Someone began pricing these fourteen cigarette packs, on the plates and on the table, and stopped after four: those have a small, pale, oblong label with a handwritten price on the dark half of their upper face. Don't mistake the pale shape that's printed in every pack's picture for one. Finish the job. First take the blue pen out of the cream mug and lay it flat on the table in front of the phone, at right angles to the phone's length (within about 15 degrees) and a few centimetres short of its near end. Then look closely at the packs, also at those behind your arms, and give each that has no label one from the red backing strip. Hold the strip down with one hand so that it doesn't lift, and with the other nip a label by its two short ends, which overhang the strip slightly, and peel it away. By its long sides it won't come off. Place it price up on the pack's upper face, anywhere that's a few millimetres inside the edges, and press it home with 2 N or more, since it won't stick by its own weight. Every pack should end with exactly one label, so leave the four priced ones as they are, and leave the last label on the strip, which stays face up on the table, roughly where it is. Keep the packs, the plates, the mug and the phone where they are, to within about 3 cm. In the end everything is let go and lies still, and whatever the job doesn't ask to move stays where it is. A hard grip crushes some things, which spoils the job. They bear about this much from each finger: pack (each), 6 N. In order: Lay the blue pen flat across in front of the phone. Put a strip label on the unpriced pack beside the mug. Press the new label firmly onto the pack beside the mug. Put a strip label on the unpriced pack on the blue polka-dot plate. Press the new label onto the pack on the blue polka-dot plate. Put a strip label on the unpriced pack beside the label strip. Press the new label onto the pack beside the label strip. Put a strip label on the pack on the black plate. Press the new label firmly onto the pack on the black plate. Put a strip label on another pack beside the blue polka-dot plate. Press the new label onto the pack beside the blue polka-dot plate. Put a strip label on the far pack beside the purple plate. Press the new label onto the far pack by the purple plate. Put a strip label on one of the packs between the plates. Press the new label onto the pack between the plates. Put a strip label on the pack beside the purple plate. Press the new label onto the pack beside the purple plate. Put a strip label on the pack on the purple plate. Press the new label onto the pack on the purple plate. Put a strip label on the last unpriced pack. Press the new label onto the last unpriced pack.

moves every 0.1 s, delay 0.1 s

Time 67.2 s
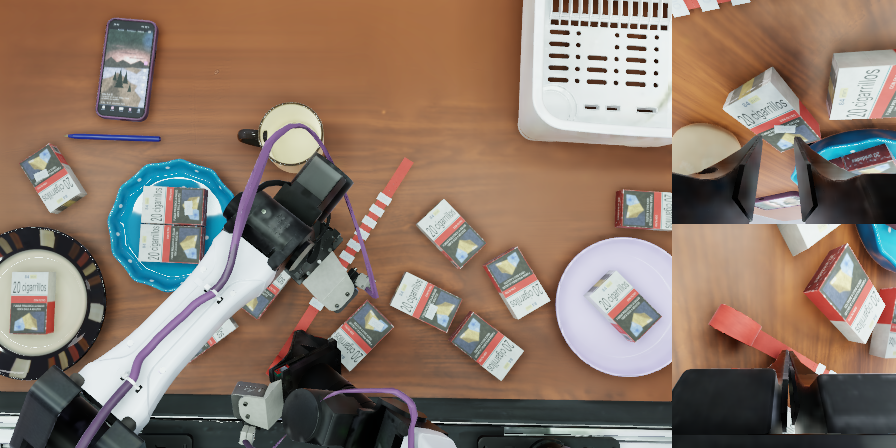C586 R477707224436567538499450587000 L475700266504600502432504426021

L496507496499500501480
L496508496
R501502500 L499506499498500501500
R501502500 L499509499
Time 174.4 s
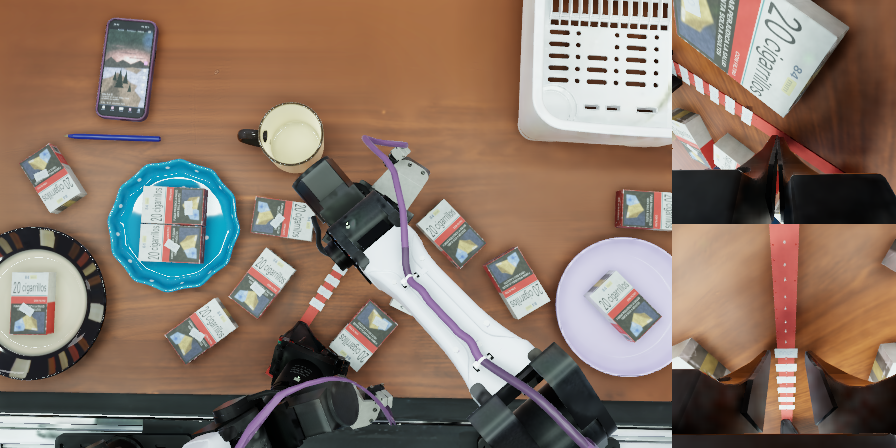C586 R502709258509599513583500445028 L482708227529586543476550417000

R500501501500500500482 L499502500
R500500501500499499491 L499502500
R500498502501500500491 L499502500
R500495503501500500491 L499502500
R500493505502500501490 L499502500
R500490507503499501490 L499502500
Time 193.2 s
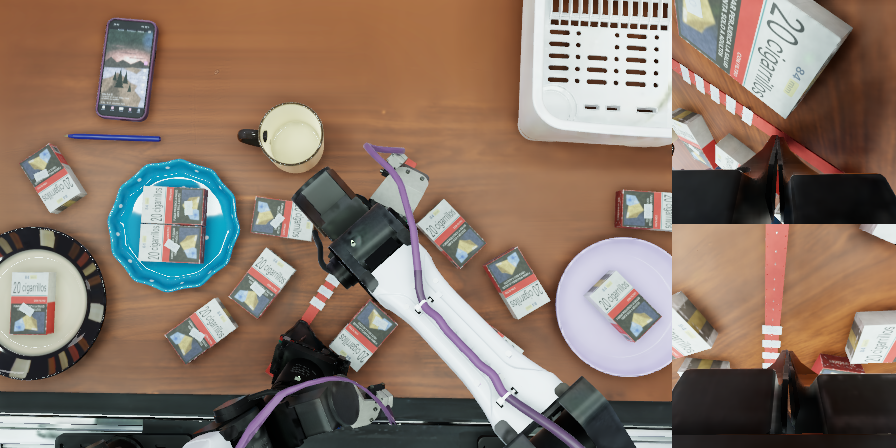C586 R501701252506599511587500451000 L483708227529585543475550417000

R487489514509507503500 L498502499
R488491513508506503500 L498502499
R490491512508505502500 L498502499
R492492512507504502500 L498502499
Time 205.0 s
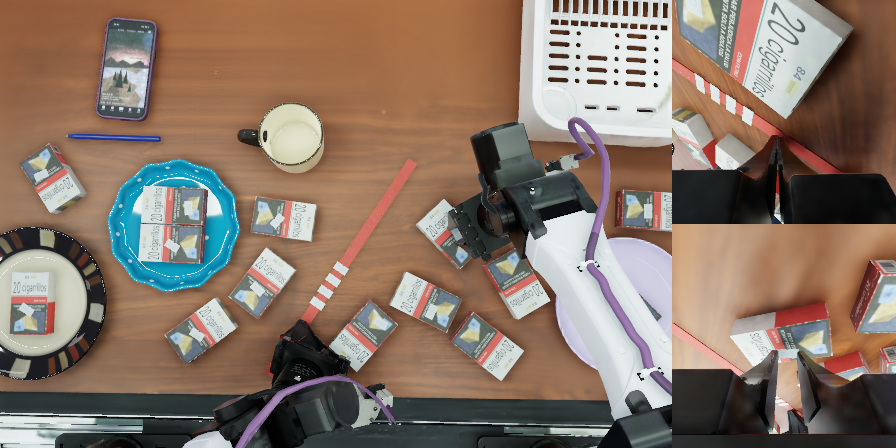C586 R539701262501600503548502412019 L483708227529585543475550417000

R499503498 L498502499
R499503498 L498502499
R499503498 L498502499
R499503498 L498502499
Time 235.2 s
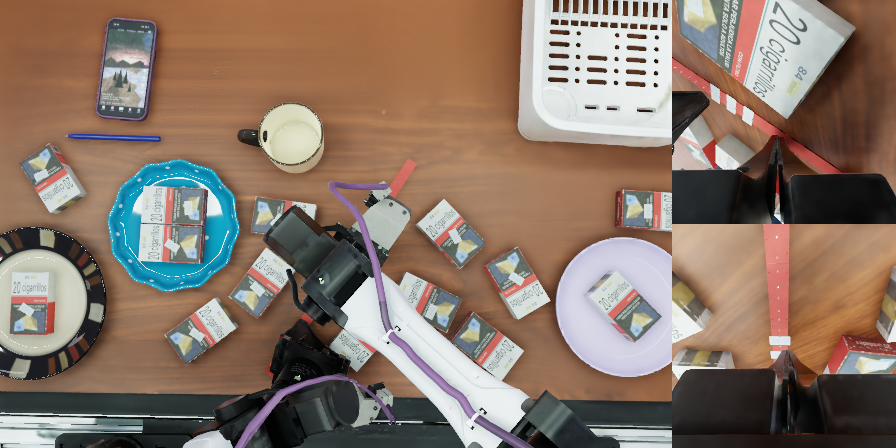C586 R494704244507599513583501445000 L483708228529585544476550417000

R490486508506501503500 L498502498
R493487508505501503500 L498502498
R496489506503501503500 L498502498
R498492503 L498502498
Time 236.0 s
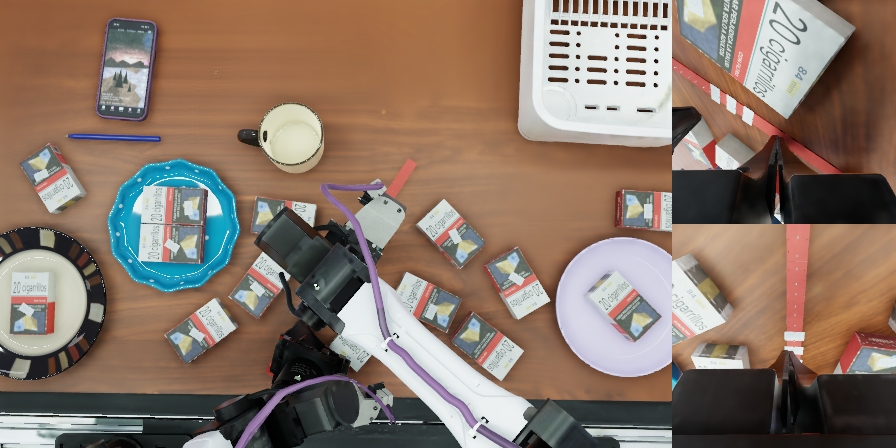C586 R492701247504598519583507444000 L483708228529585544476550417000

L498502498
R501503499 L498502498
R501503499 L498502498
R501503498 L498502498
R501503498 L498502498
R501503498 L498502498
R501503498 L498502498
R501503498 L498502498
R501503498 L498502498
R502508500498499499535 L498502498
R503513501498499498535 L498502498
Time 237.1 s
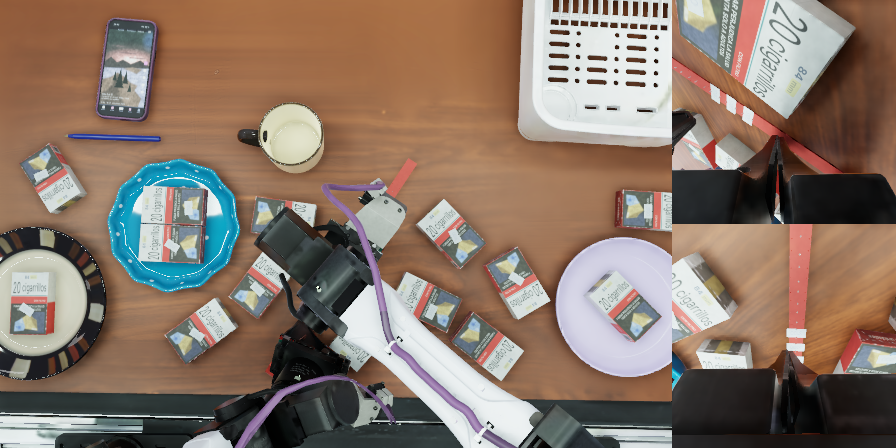C586 R492700247504598519583508444005 L483708228529585544476550417000

R503513501498499498529 L498502498
R504517500497499497500 L498502498
R505521498496499496500 L498502498
R506524497495499495500 L498502498
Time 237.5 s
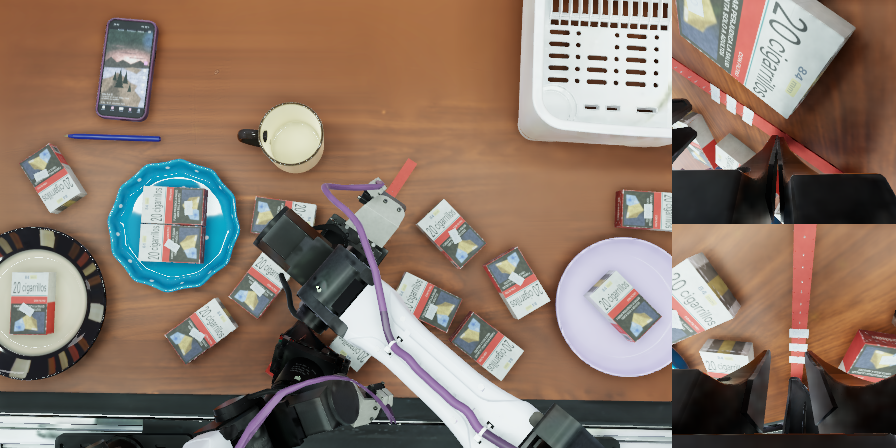C586 R491701247503598519583508444034 L483708228529585544476550417000

R507523497495499495500 L498502498
R507521497496499496500 L498502498
R506519497496499496500 L498502498
R506519497496499496500 L498502498
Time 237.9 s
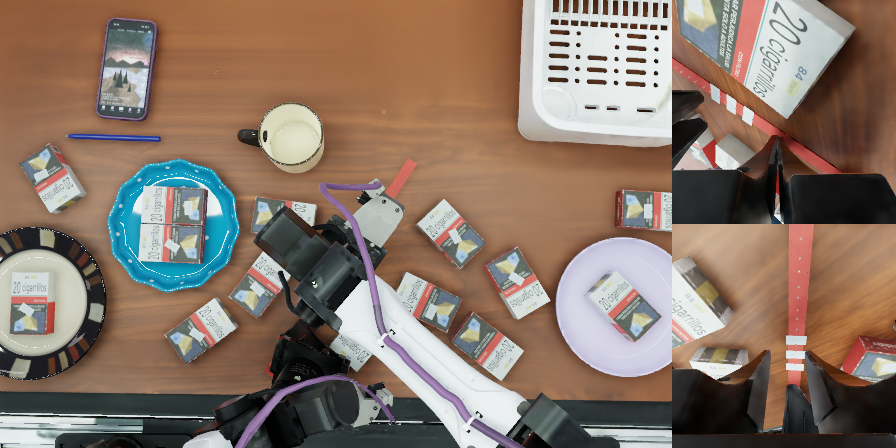C586 R492704247505598518583506444034 L483708228529585544476550417000

R506519497496499496500 L498502498
R506518497496499496500 L498502498
R506517497496499496500 L498502498
R506515497496499496500 L498502498
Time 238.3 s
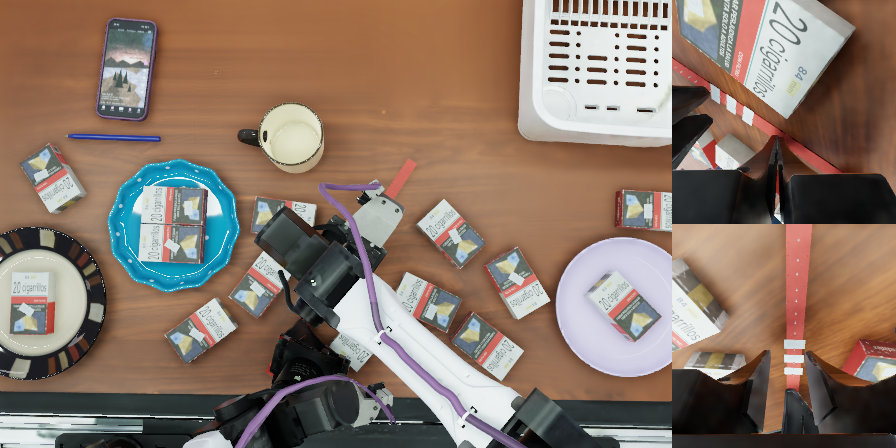C586 R492705247506598517583504444034 L483708228529585544476550417000

R506515497496499496500 L498502498
R506513498497499497500 L498502498
R506512498497500497500 L498502498
R506512498497500497500 L498502498
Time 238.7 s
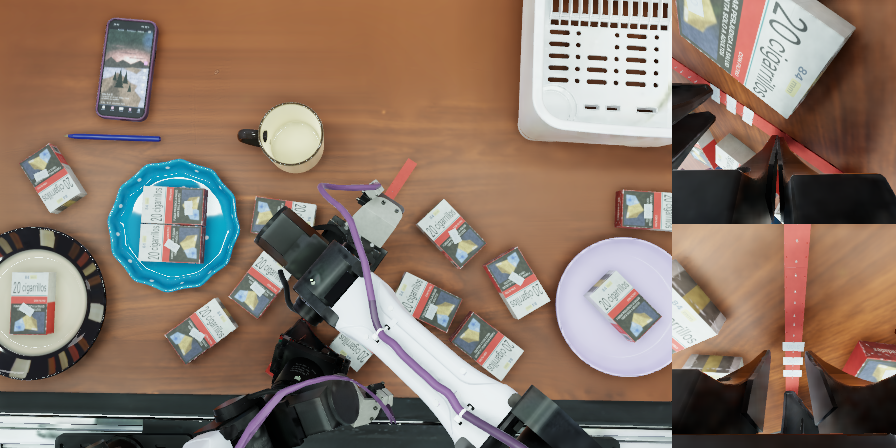C586 R492706246507598516583503444034 L483708228529585544476550417000

R505511498497500497500 L498502498
R504508498498500498500 L498502498
R503503499 L498502498
R502502499 L498502498
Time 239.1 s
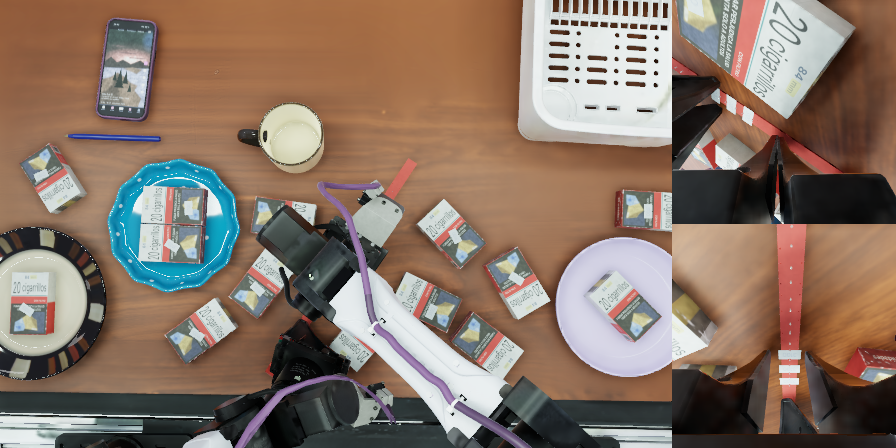C586 R493709246509599515583501444034 L483708228529585544476550417000

R502502499 L498502498
R502502499 L498502498
R502501499 L498502498
R502501499 L498502498
R501501499 L498502498
R502501499 L498502498
R502501499 L498502498
R501501499 L498502498
R501501499 L498502498
R501501499499500499475 L498502498
R501501499500500499475 L498502498
R500501500500500500482 L498502498
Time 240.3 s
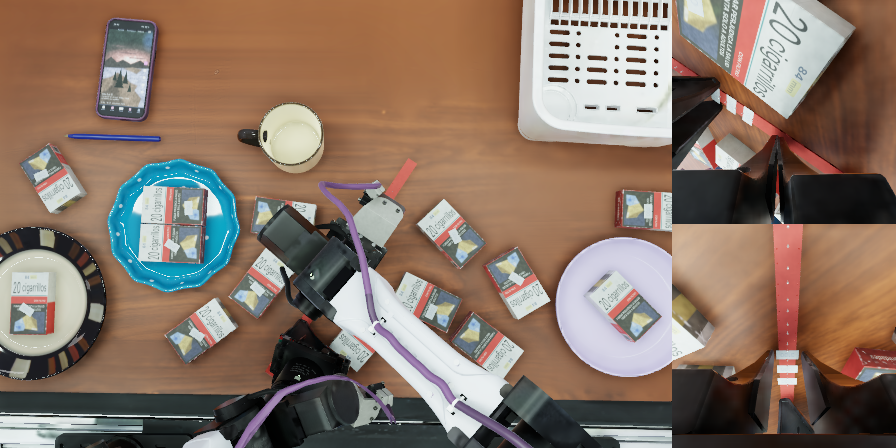C586 R494709246509599514583500444019 L483708228529585544476550417000

R499501501500500500491 L498502498
R499498502501500501491 L498502498
R498496503501500501491 L498502498
R498493505502500502490 L498502498
R499490506503500503490 L498502498
R499487508503500503490 L498502498
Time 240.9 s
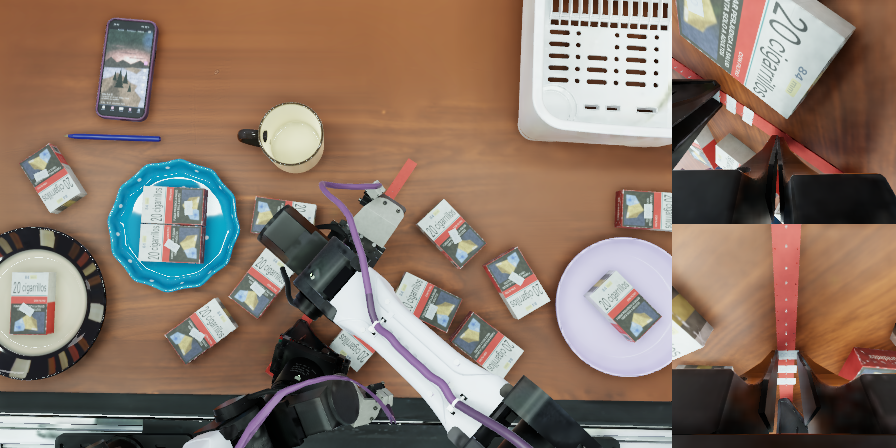C586 R494709246509599514583500444019 L483708228529585544476550417000

R499484510504500504490 L498502498
R499479511505500504490 L498502498
R499475513505500505490 L498502498
R499469512506500504490 L498502498
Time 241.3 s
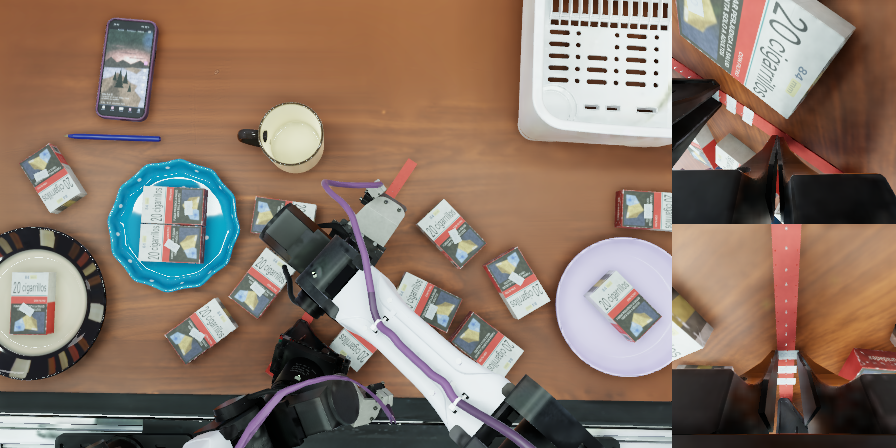C586 R494709246508599513583500445019 L483708228529585544476550417000

R499463512506500504490 L498502498
R498464512506500504490 L498502498
R496465512506500505490 L498502498
R494467512507500505490 L498502498
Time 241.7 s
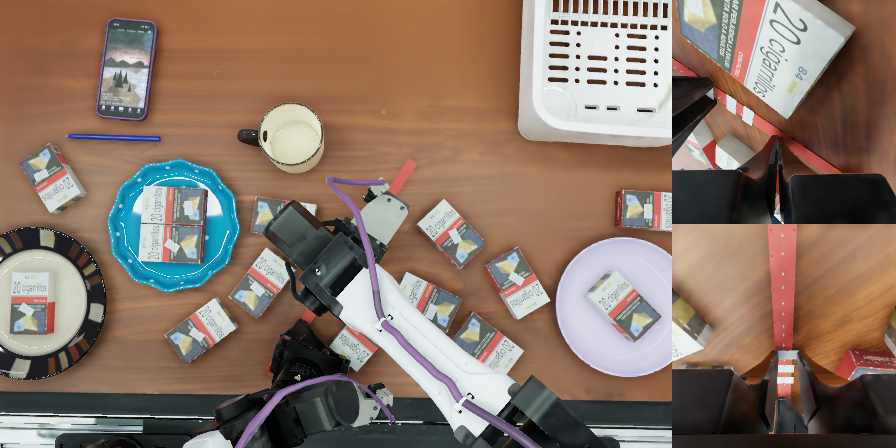C586 R495707247509599512583500444019 L483708228529585544476550417000

R492468511507500505490 L498502498
R491468511507500505490 L498502498
R491468511507500505490 L498502498
R492471511507500505490 L498502498
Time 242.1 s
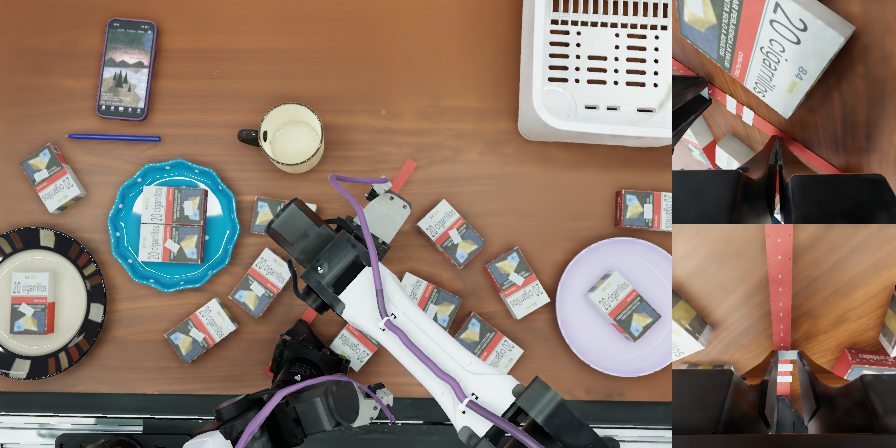C586 R495704247508599513583501444019 L483708228529585544476551417000

R495480507505500503490 L498502498
R499493503 L498502498
R501504499 L498502498
R502508498 L498502498
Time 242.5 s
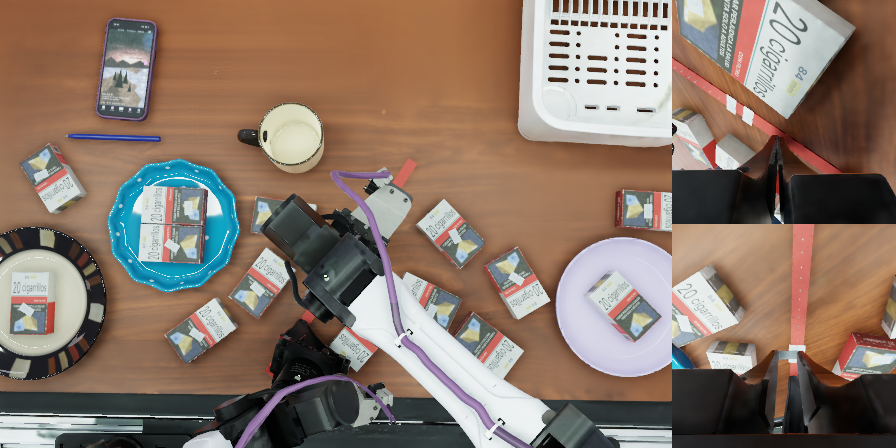C586 R493698250504598519583508444019 L483708228529585544476551417000

R501507499 L498502498
R500507499 L498502498
R500507499 L498502498
R500507499 L498502498
R500507499 L498502498
R500506499 L498502498
R500504499 L498502498
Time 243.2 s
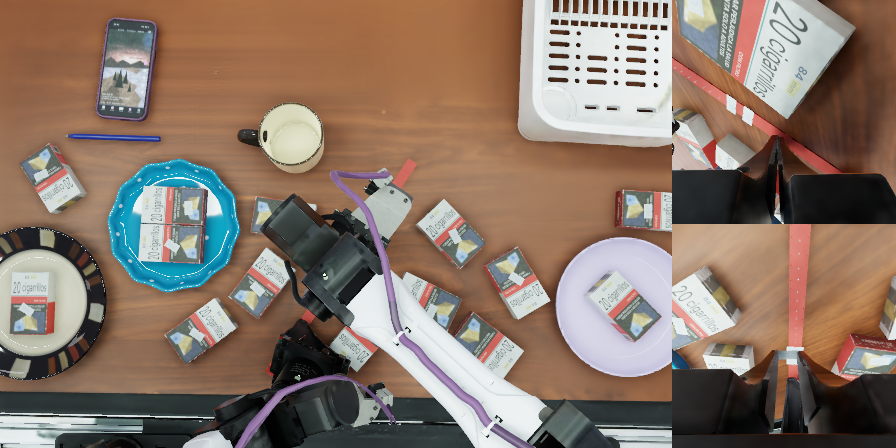C586 R494699249505598518583506444019 L483708228529585544476551417000

L498502498
L498502498
L498502498
R503492500 L498502498
R507484499 L498502498
R519478497 L498502498
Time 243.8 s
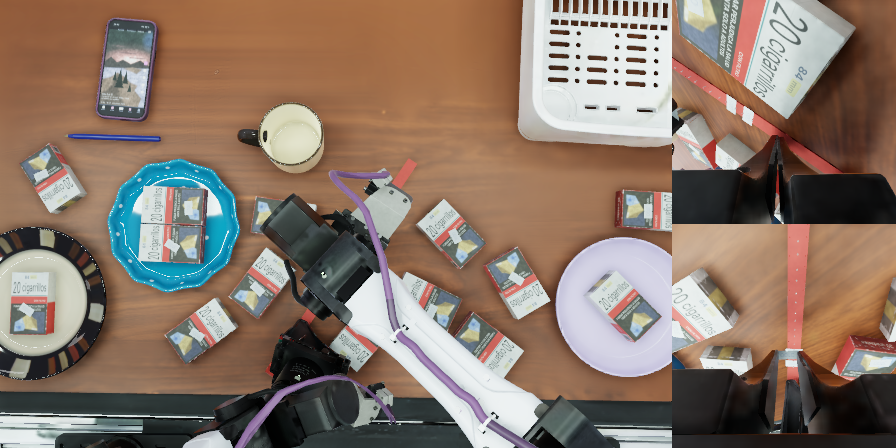C586 R494699249506598517583505444019 L483708228529585544476551417000

R531472496500499501490 L498502498
R542472496 L498502498
R549474495500500502490 L498502498
R549482493 L498502498
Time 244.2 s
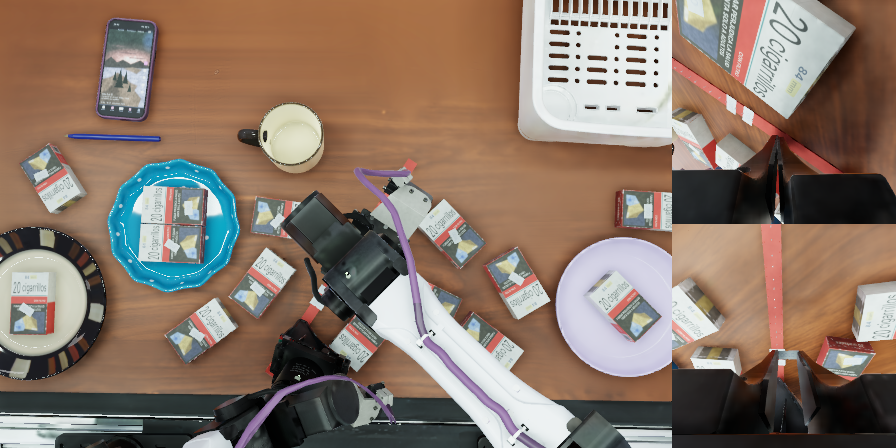C586 R504694249507598517583504444019 L483708228529585544476551417000

R547489491498498502490 L498502498
R546493490498497503490 L498502498
R543493492499497504490 L498502498
R541492493500497505490 L498502498
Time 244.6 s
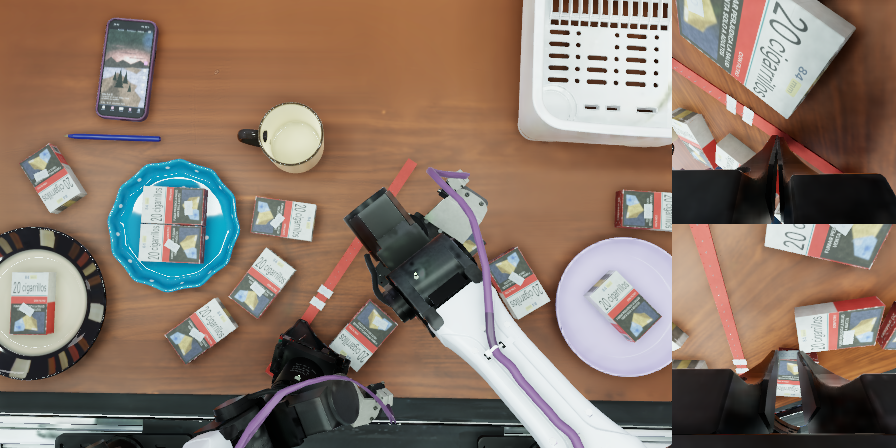C586 R521694246509599514582500443019 L483708228529585544476551417000

R539491494500497505490 L498502498
R539493493500496505490 L498502498
R539494493500496505490 L498502498
R540495492500496505490 L498502498
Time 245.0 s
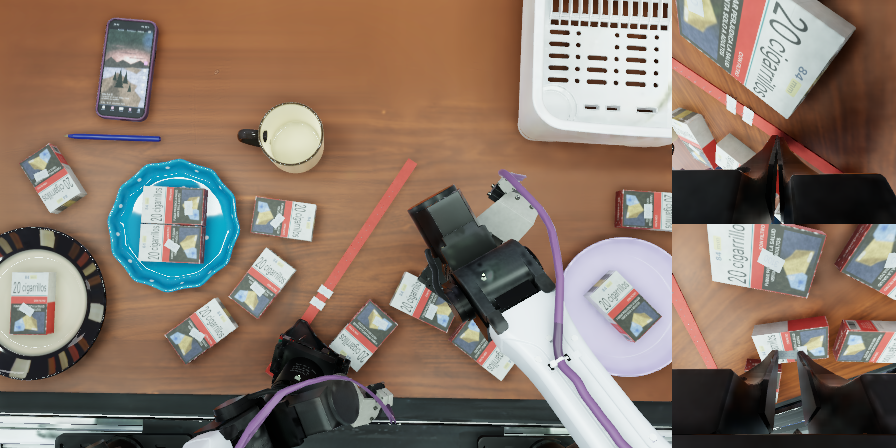C586 R535693245509599513582500443019 L483708228529585544476551417000

R540495493500496505490 L498502498
R539495493500496505490 L498502498
R539495493500496504490 L498502498
R539496492500495504490 L498502498
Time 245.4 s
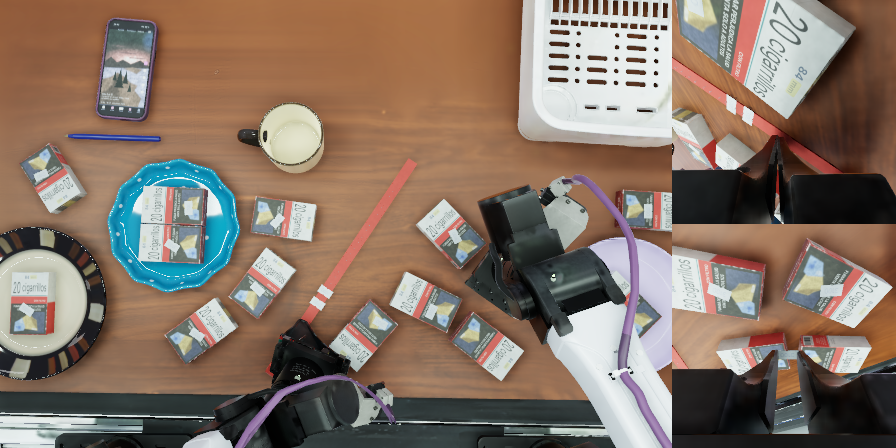C586 R549692244508599511582500442019 L483708228529585544476551417000

R539496492500495504490 L498502498
R540497491500495504490 L498502498
R539497492500495504490 L498502498
R539497491500494504490 L498502498
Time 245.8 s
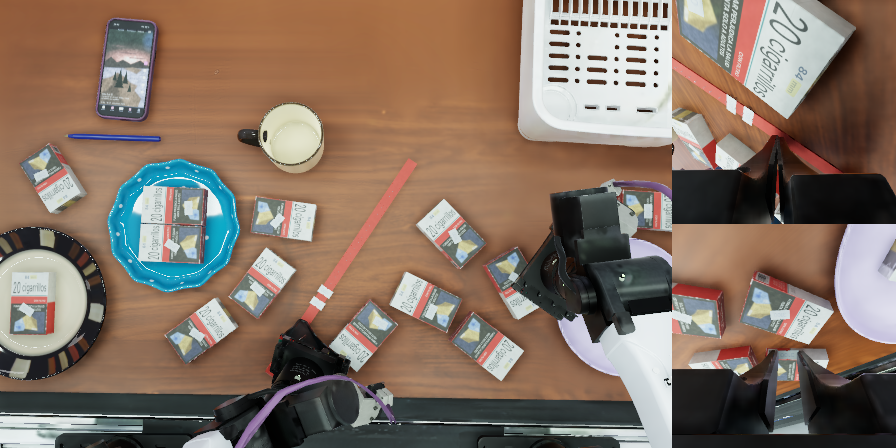C586 R564692242508599509581499442019 L483708228529585544476551417000

R539497491501494504490 L498502498
R539498491501494504490 L498502498
R538497491501494503490 L498502498
R538497492501494503490 L498502498
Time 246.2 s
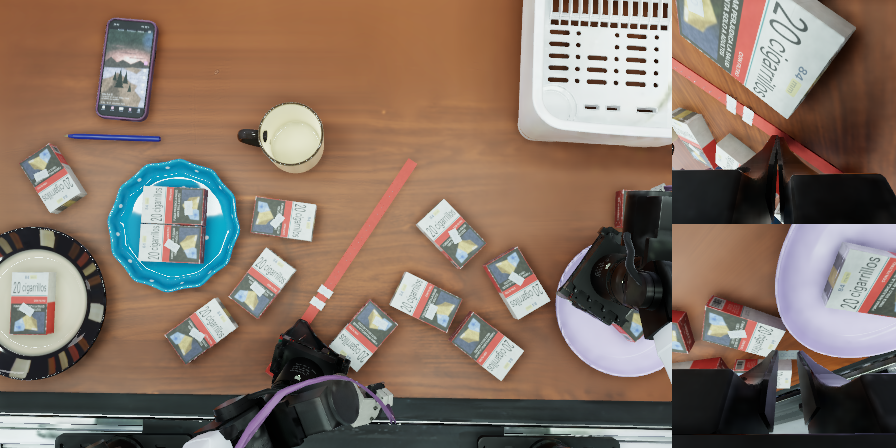C586 R578692240507599507582498442019 L483708228529585544476551417000

R538497493501494503490 L498502498
R539498495501495503490 L498502498
R538498497501495503490 L498502498
R525498501501495504490 L498502498
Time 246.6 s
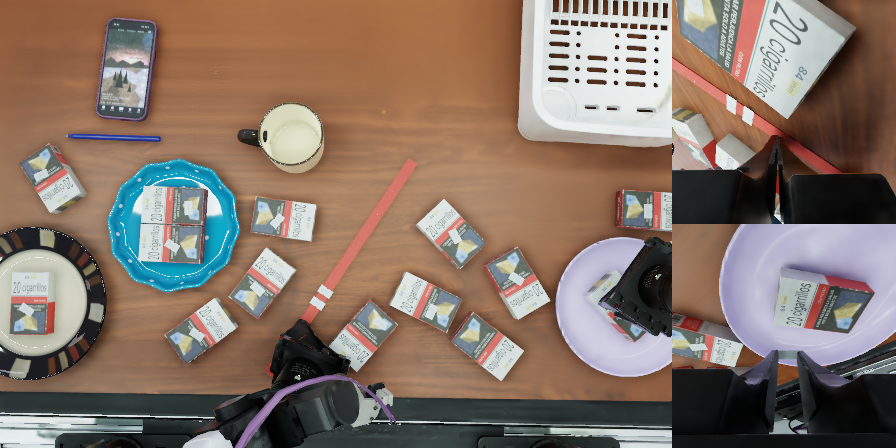C586 R592692237508600506582497442019 L483708228529585544476551417000

R520500502501494504490 L498502498
R517502502502495504490 L498502498
R512502502502496504490 L498502498
R509505503503497503490 L498502498
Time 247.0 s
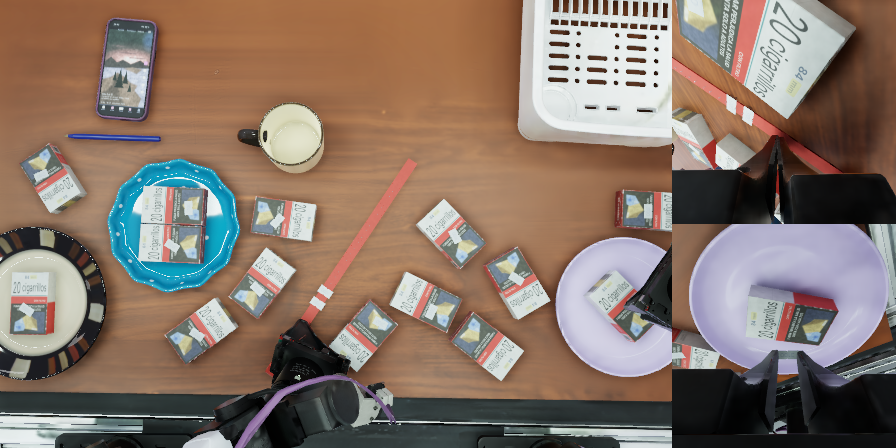C586 R599693235506600503583497445019 L483708228529585544476551417000

R505507506504497503490 L498502498
R503510508504498503490 L498502498
R501513507504499503490 L498502498
R499511505503500503490 L498502498
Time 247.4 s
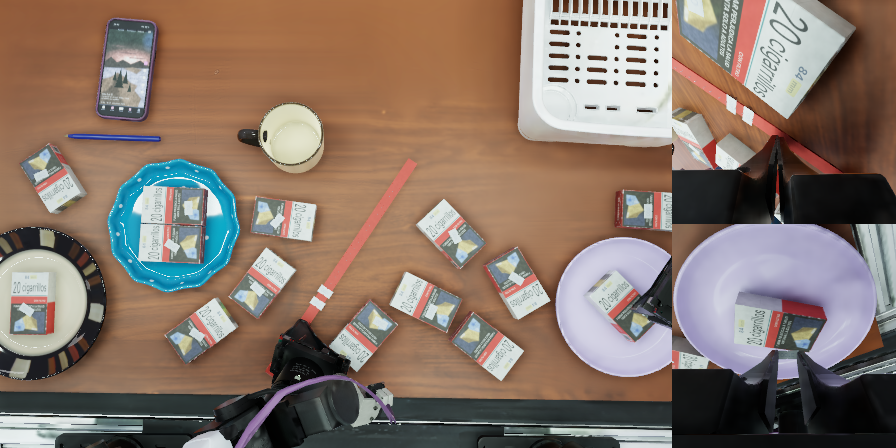C586 R601695236506600504584497446019 L483708228529585544476551417000

R496510503502500504490 L498502498
R495511501501500504490 L498502498
R495512500500500505490 L498502498
R494512499500500505490 L498502498
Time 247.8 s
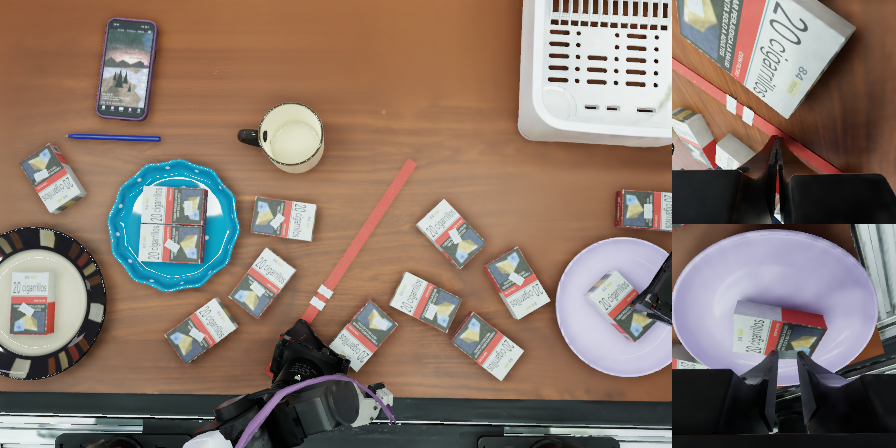C586 R601697236506600504584497447019 L483708228529585544476551417000

R494511499499500505490 L498502498
R494510499500500505490 L498502498
R494509499500500505490 L498502498
R494507500501500504490 L498502498
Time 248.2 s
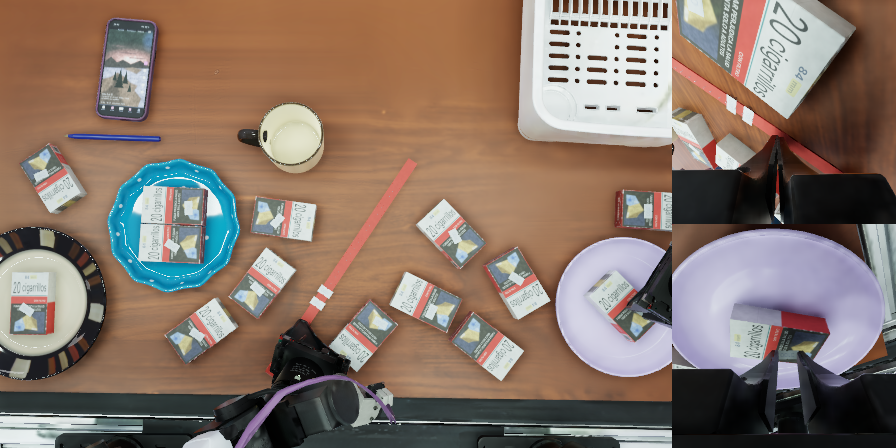C586 R601699236505600501585497447019 L483708228529585544476551417000

R495505500501500504490 L498502498
R495504500502500504490 L498502498
R495504500501500504490 L498502498
R494504500502500504490 L498502498
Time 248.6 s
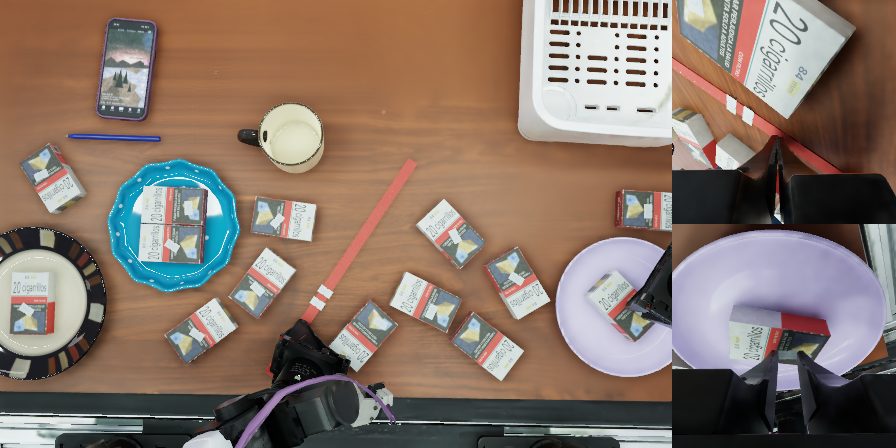C586 R601700236504600501585497447019 L483708228529585544476551417000

R495504500501501504490 L498502498
R496503500 L498502498
L498502498
L498502498
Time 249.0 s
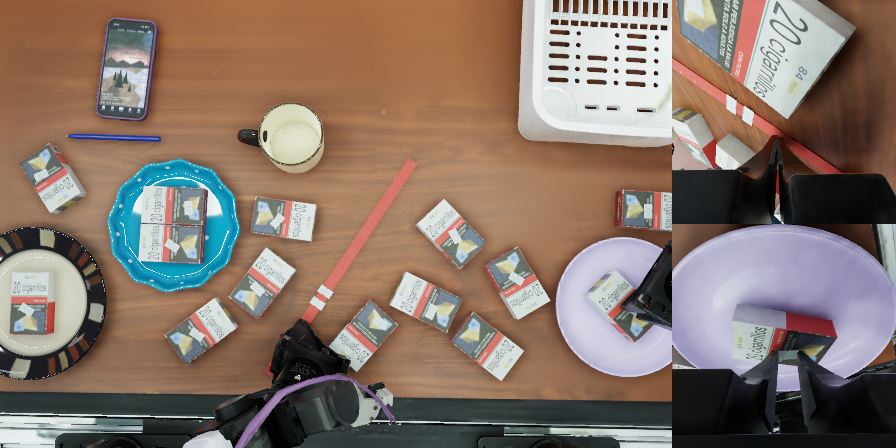C586 R600701236501600501584500446019 L483708228529585544476551417000

L498502498
L498502498
L498502498
L498502498
R501499500500500499514 L498502498
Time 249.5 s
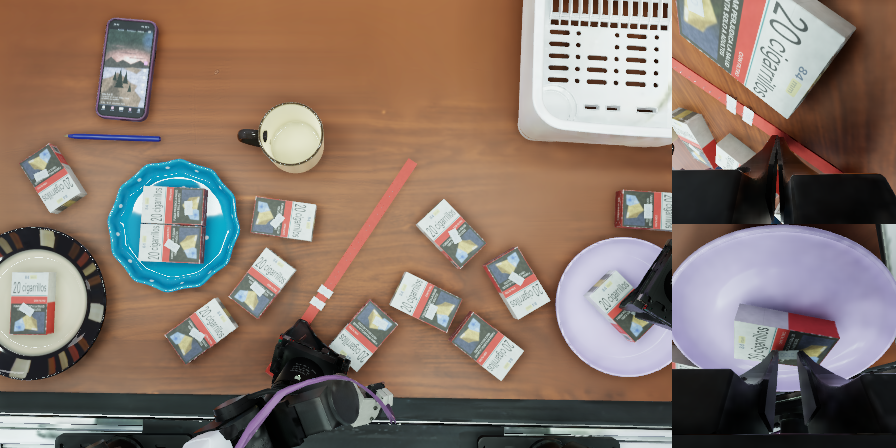C586 R600701236500600502584501447019 L483708228529585544476551417000

R501500500500500499511 L498502498
R502495501502500498509 L498502498
R502491502504500497500 L498502498
R502491502503500497500 L498502498
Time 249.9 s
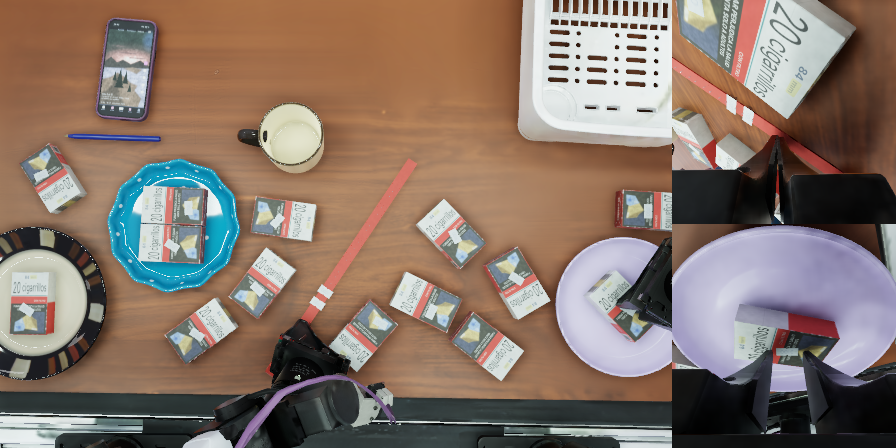C586 R600701236500600502584501447030 L483708228529585544476551417000

R502491502503500497500 L498502498
R502492502503500498500 L498502498
R502492502503500498500 L498502498
R502492502503500498500 L498502498
R502493502503500498500 L498502498
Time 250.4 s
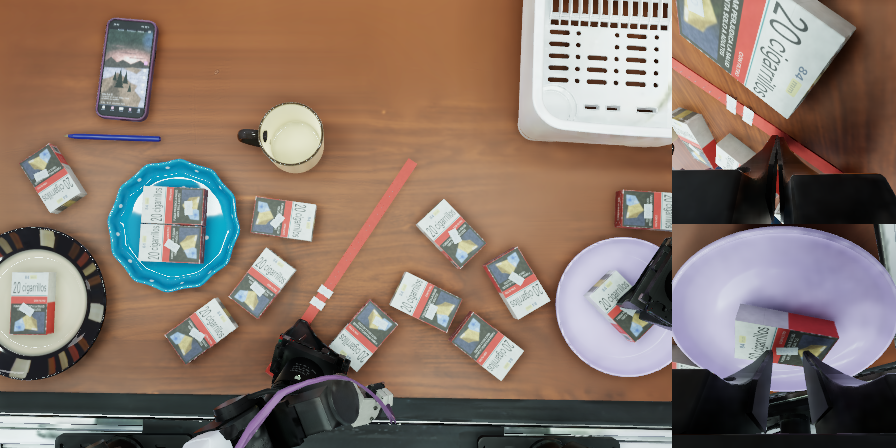C586 R600700236501600503584501447030 L483708228529585544476551417000

R501495501 L498502498
L498502498
L498502498
L498502498
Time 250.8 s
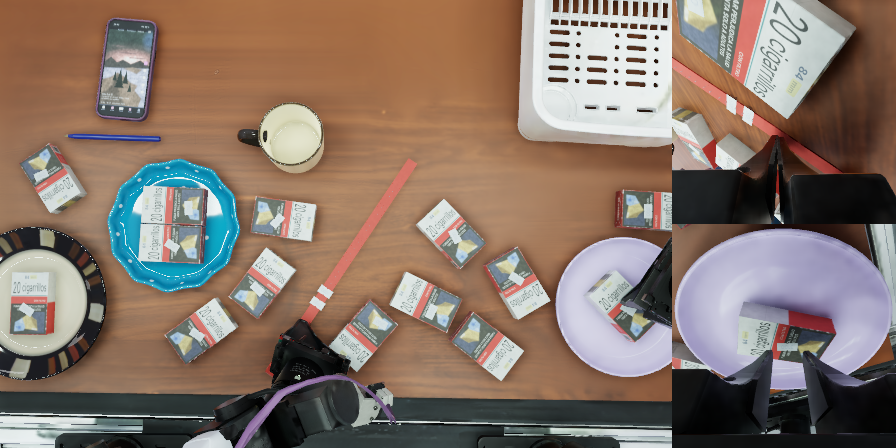C586 R600698237502600506585501447030 L483708228529585544476551417000

L498502498
L498502498
L498502498
R500502500500500500470 L498502498
R500503500500500499470 L498502498
R500506499499500500481 L498502498
R499507499498500501500 L498502498
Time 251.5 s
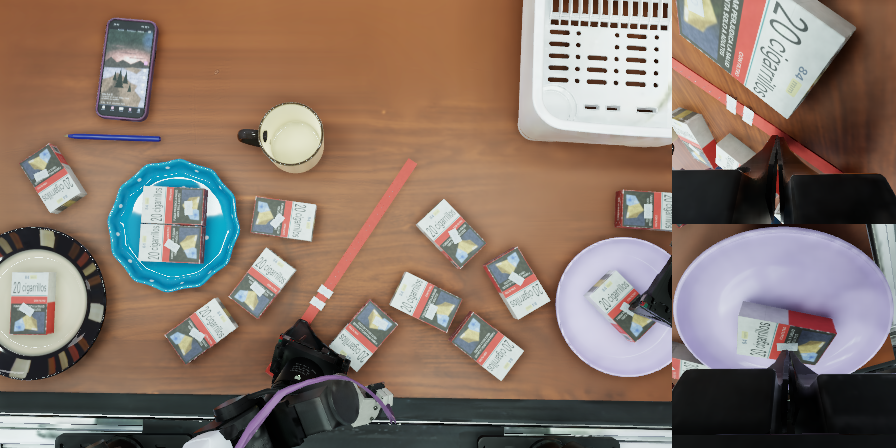C586 R600699236502600505585501447000 L483708228529585544476551417000

R499509499 L498502498
R499511498497500502500 L498502498
R499512498496500502500 L498502498
R499511498496500502500 L498502498
